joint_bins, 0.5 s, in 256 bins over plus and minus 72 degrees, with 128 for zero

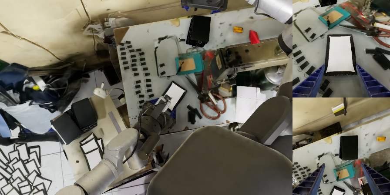R joints -27 -76 13 -88 -67 86 -24, 372 -505 192, 15 -20 -97, -82 -57 -1, 83. L joints -62 17 -99 -81 11 13 42, 245 -199 23, 9 -78 -61, -99 -12 1, 72. Camera 179 -5 1042, 14 -15 -98, -74 -67 0

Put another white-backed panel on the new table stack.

128 128 128 128 128 128 128 207 129 128 128 128 127 128 128 206
